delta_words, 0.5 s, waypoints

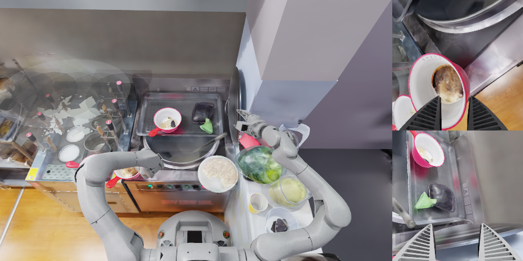R 240 998 780, -33 57 75, 13 -76 63, 70. L -301 1267 606, -38 85 36, 63 53 -57, 42. Camera 1429, 2 82 57, 100 -2 0

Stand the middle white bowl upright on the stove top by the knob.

R right 0 tipaway 0 open 1 L right 1 down 14 near 18 tipaway 0 open 2
